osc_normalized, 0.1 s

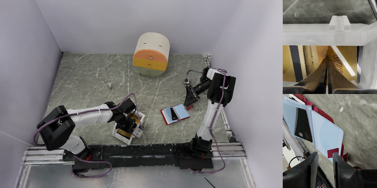R 289 -303 37, -27 74 -61, 20 -58 -79, 23. L 129 67 36, -17 -41 -89, -85 52 -7, 0. Camera -175 35 938, 51 -5 -86, -3 -100 4

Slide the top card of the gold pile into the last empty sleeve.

[0.000, 0.000, 0.000, 0.000, 0.000, 0.000, 0.48, -0.001, 0.001, -0.007, 0.000, 0.000, 0.000, 1.00]
